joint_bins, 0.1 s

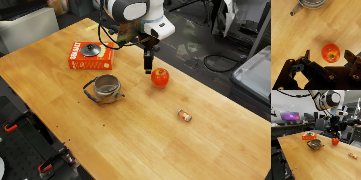R joints 14 29 -23 -109 14 137 33, 633 -87 141, 1 -2 -100, 76 65 0, 82. Camera 145 -503 701, 48 48 -74, 71 -71 0

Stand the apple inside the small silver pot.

126 131 129 134 128 125 125 255
